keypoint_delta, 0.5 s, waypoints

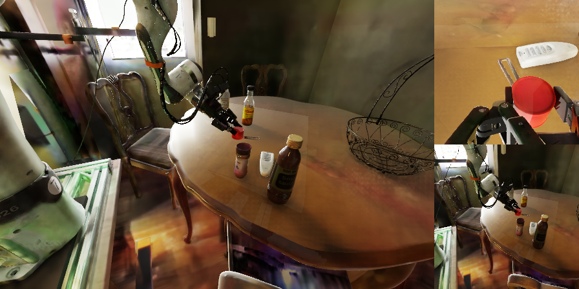R 86 332 617, 76 50 -42, -48 -1 -88, 50. Camera 414, 1 55 83, 100 -1 0

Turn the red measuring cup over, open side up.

R535408488394593512433593583
